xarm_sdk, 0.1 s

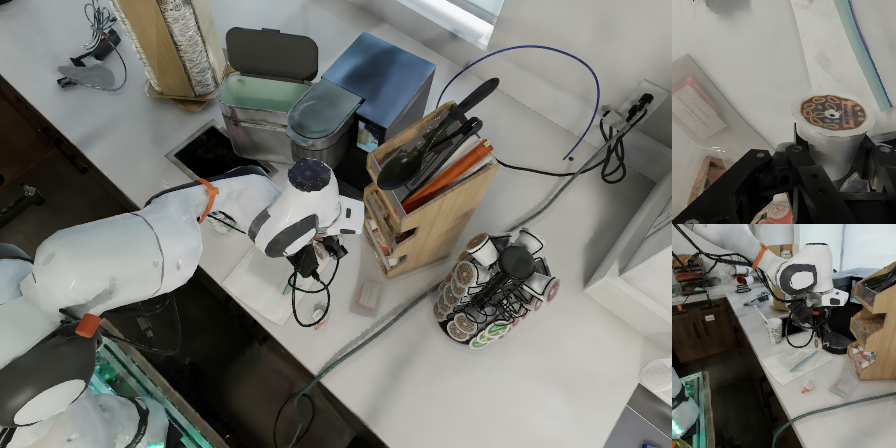R 570 -87 115, 10 -1 -99, 19 98 1, 34. Camera 263 -377 1056, 35 30 -89, 65 -76 0
arm.set_servo_cartesian([569.6, -86.6, 115.3, 179.3, 5.7, 168.8])
arm.set_gripper_position(326)

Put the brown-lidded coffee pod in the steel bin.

arm.set_servo_cartesian([567.1, -28.3, 170.5, 178.6, 7.3, 175.8])
arm.set_gripper_position(4)
